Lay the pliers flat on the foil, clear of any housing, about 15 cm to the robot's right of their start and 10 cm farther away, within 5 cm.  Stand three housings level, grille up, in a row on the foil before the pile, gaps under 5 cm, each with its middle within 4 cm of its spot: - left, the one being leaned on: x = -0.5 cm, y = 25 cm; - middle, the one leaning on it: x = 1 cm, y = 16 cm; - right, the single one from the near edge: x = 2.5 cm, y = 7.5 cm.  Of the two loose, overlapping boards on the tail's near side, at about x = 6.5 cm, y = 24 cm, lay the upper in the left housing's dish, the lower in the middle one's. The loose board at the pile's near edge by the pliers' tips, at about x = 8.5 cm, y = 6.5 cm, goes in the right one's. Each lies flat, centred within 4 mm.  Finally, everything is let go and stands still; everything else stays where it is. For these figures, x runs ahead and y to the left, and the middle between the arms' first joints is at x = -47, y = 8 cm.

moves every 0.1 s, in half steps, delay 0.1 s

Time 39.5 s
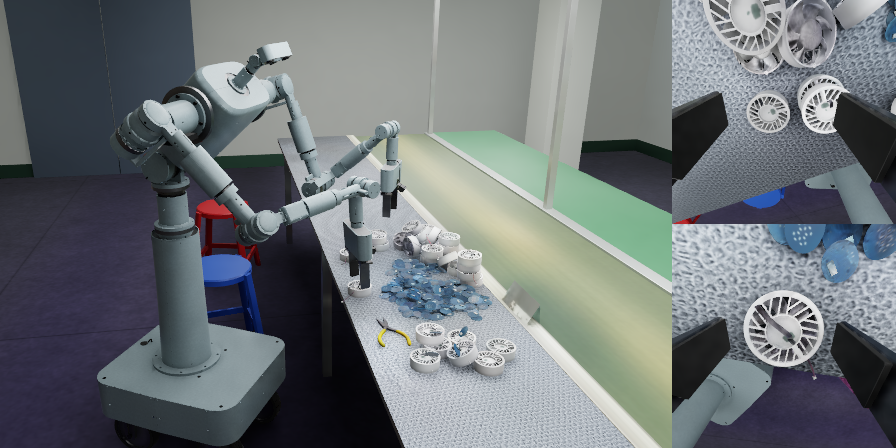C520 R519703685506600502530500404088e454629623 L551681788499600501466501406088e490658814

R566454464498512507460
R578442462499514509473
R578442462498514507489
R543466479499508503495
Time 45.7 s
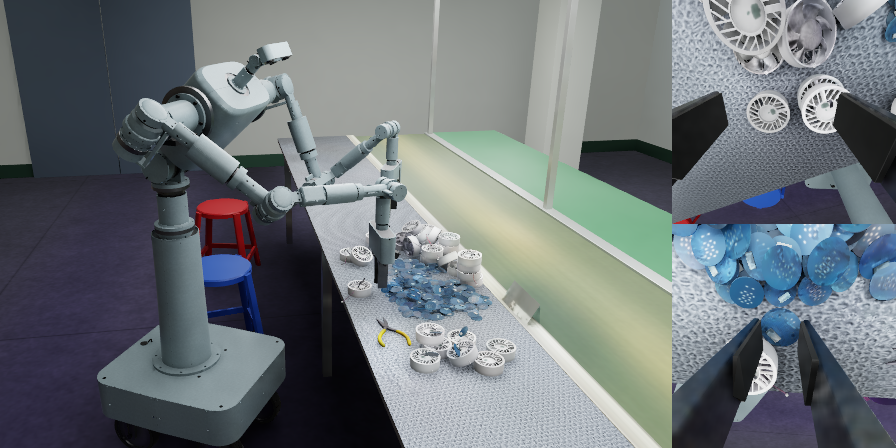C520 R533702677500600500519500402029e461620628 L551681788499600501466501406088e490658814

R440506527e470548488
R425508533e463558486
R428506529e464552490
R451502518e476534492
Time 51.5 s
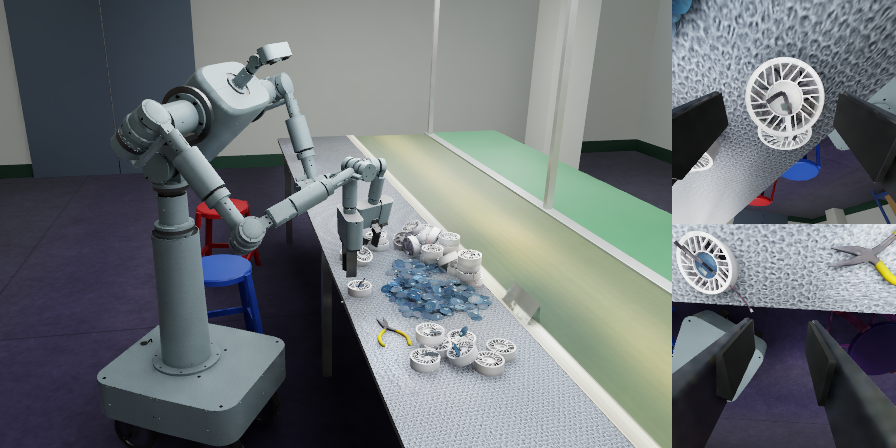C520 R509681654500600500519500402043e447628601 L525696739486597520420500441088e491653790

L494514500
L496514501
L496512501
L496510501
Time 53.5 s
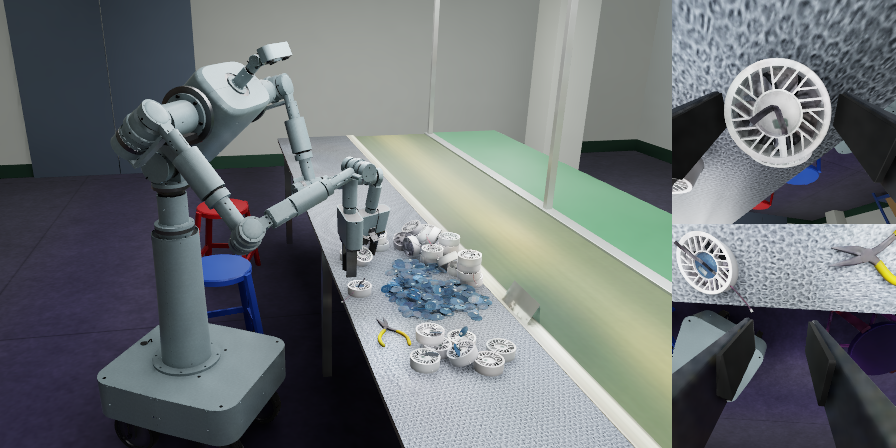C520 R509681654500600500519500402043e447628601 L522704739486597520420500440088e488656793

L500504500
hold
hold
hold
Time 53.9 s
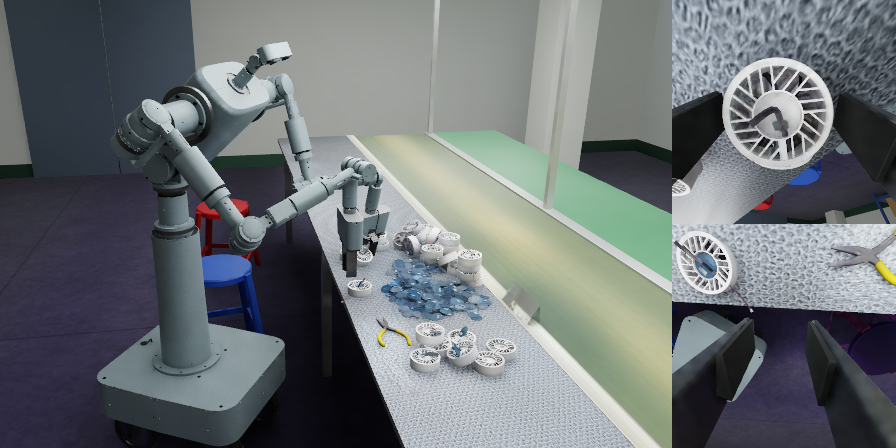C520 R509681654500600500519500402043e447628601 L522705740486597520420500440088e488656793

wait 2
L500500500500500500474
L500500500500500500474
L500500500500500500488
L498502501501500502488
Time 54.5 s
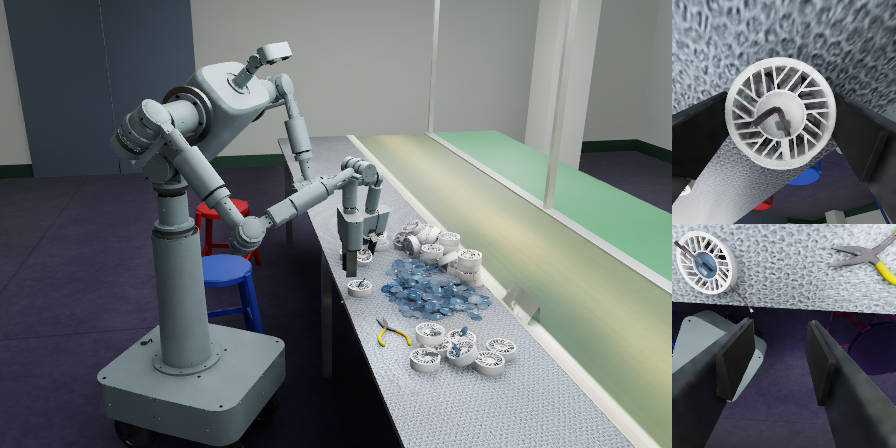C520 R509681654500600500519500402043e447628601 L522705740486597520420500440075e488656793

L500500500500500500488
L504476494
L509452490
L507468491
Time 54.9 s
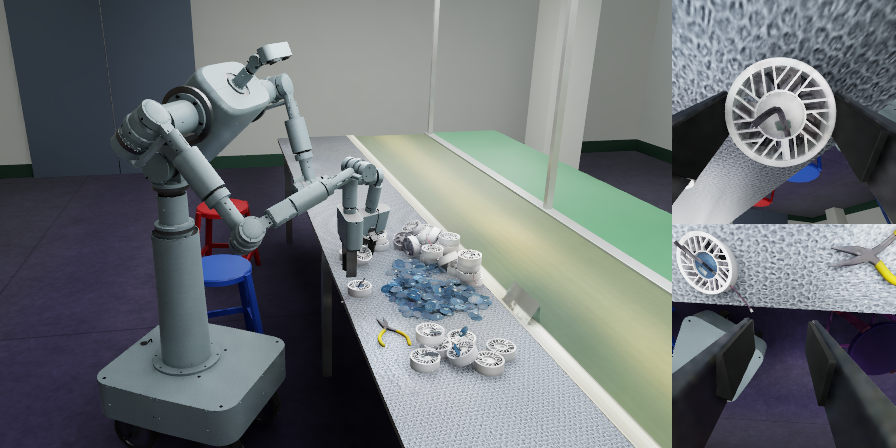C520 R509681654500600500519500402043e447628601 L523701740485597521420501441075e489655792

L502492495
hold
hold
L501508487493506498490e496502501
L502524450476522494490e485512510
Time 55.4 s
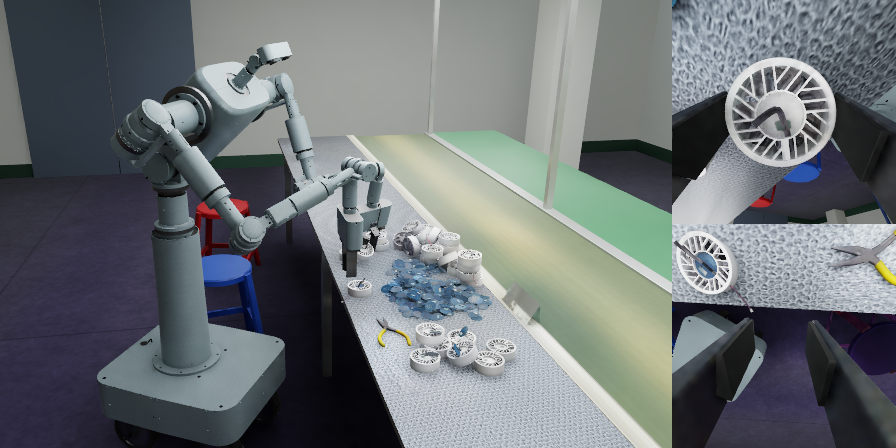C520 R509681654500600500519500402043e447628601 L524700738486597519419500441075e489655791

L503536411459540488490e468522518
L501532390451548482490e458528524
L494518389451550478490e456528525
L492502405459542477490e460524524
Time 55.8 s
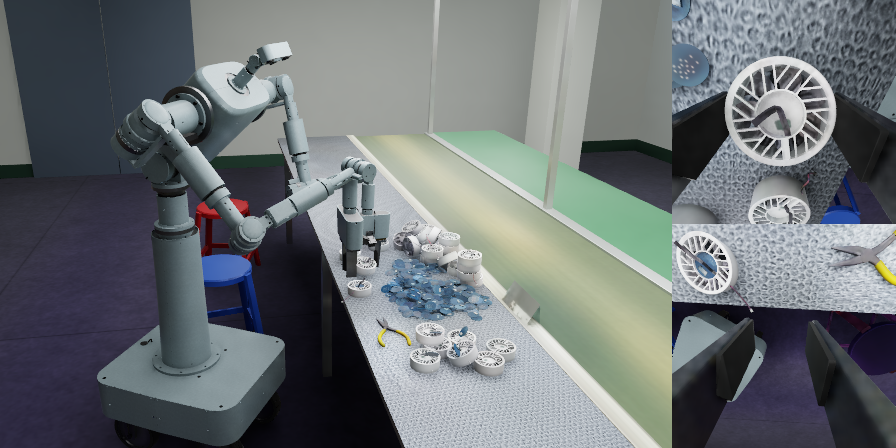C520 R509681654500600500519500402043e447628601 L525705717499599489404496471075e483659794

L491498442475526486490e475514514
L495500481492510495490e491506505
hold
hold
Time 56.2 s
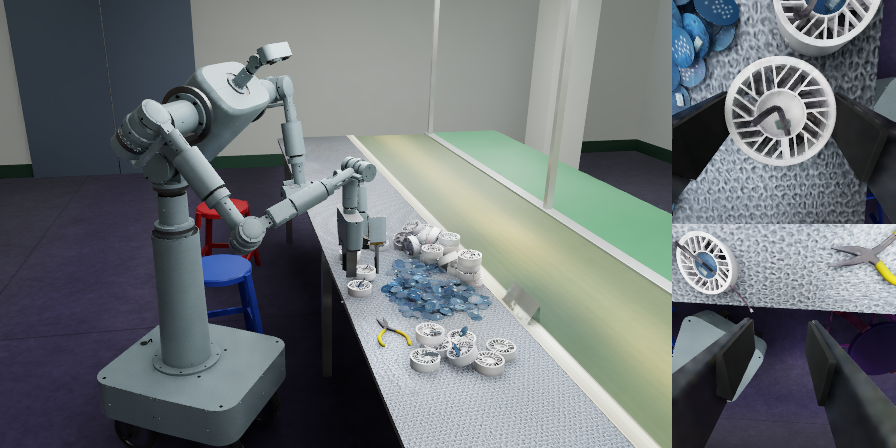C520 R509681654500600500519500402043e447628601 L524705706505596473401502487075e478662797

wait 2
L500502500
L500506500
L501506502
L499506503
L500506500
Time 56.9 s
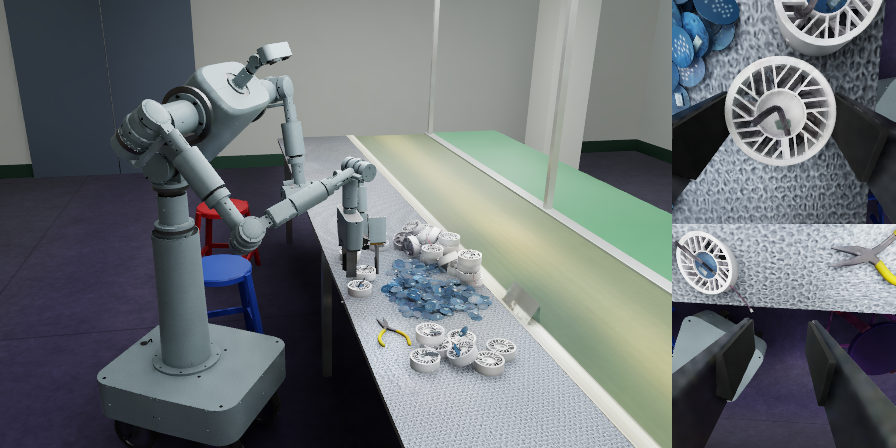C520 R509681654500600500519500402043e447628601 L524706706505596473401502487075e478662798

L500506500e514496508
L500506500e514496510
L503504501
L501504502
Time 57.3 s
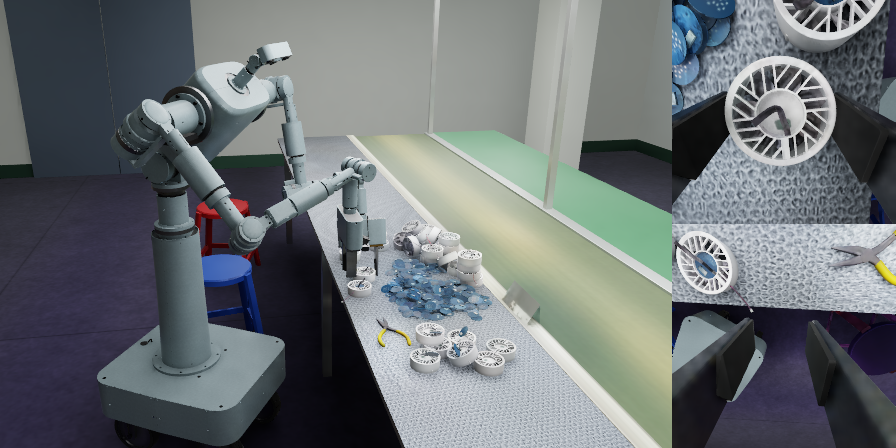C520 R509681654500600500519500402043e447628601 L523707707505596473401502487075e479662799

L500504500
L500504500
L500504500
L500504500
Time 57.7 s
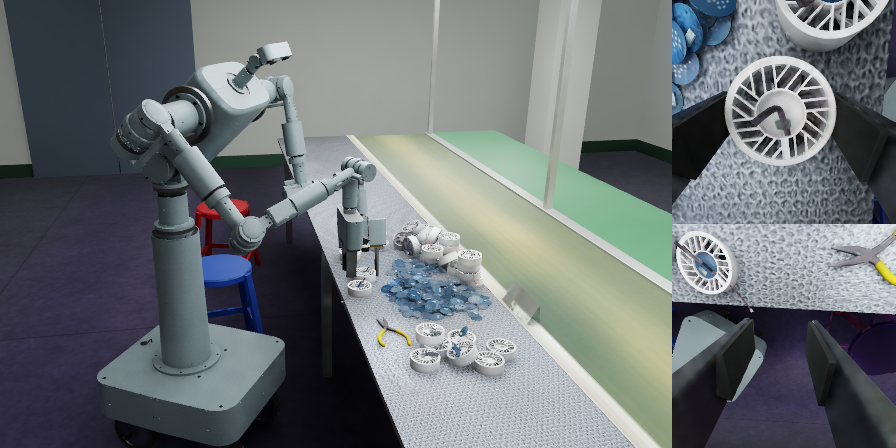C520 R509681654500600500519500402043e447628601 L524708706506596473401502487075e480662800

L500504500
L500504500
hold
hold
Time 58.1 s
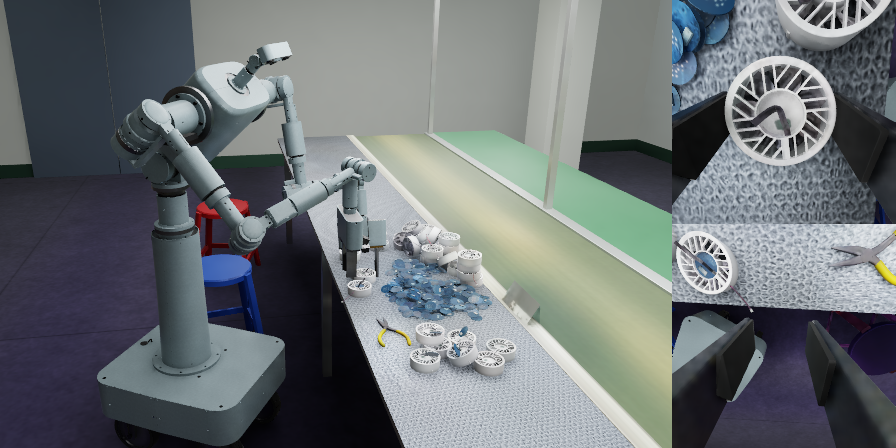C520 R509681654500600500519500402043e447628601 L524708706505596473401502487075e479662800

hold
hold
L500500500500500500514
L500500500500500500514
L500498500
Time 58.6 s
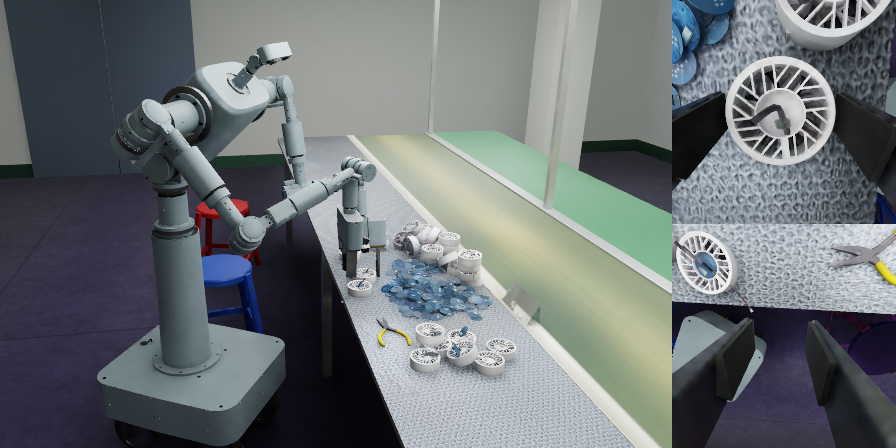C520 R509681654500600500519500402043e447628601 L524708706505596473401502487086e480662800

L500496500
L500458500
L500420500
L502446495
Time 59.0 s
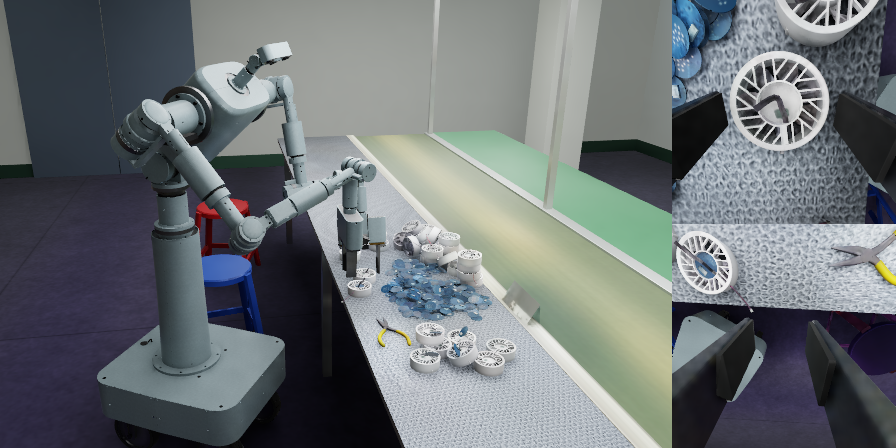C520 R509681654500600500519500402043e447628601 L523703708505597474401502487088e480662799

L503486497
hold
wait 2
L498500505502502499500e498500501
L498504522504508499500e494504507
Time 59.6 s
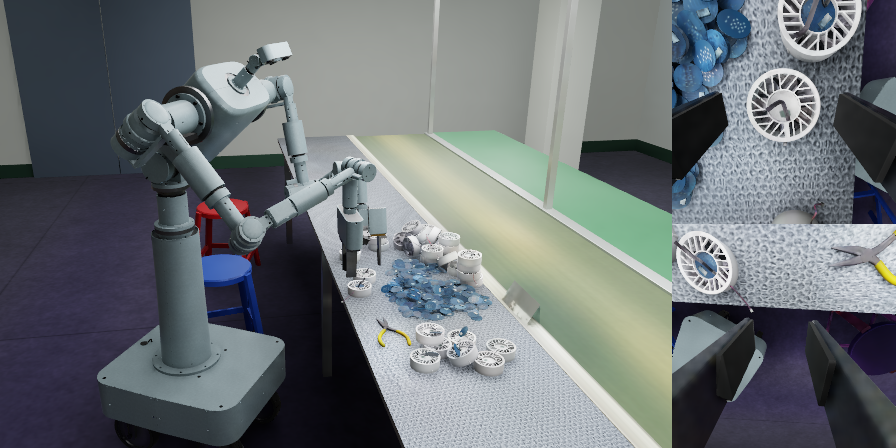C520 R509681654500600500519500402043e447628601 L524698707506596474401502488088e482661798

L495506543507518497500e489508515
L489508562511526496500e484512521
L488508575515530494500e478514526
L486508587516534496500e476514528
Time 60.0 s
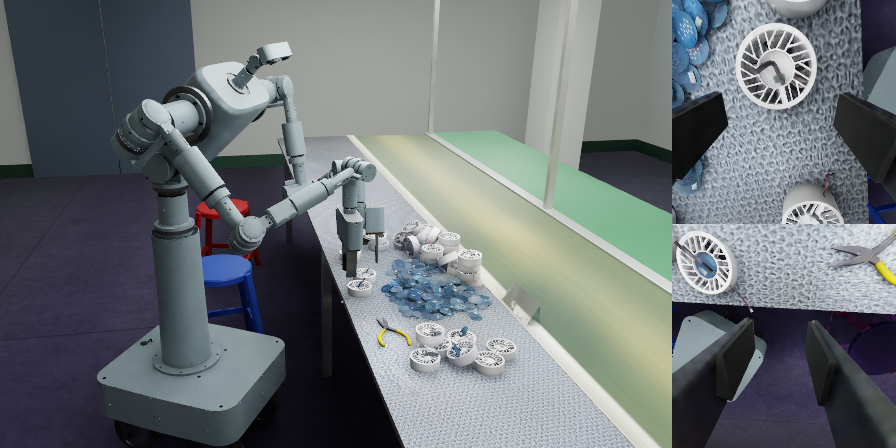C520 R509681654500600500519500402043e447628601 L521700720504598482401506508088e478663802

L481506593516536498500e474514533
L480504595516536498500e472514534
L478504589515536499500e472514532
L478502583513532501500e475510529
